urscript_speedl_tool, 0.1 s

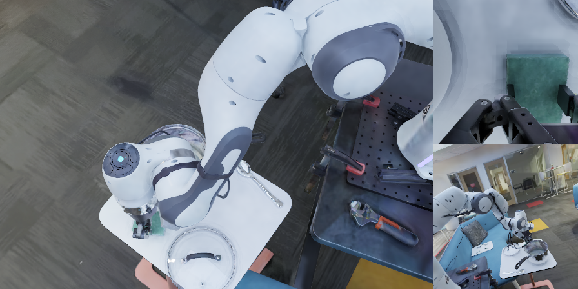R -171 959 324, 0 100 0, -12 0 -99, 50. Camera 974, 0 87 50, 100 0 0

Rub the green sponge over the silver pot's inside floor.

speedl(in_tool([0.006, -0.006, -0.118, 0.00, 0.01, 0.38]), a=5)
rq_move(229)
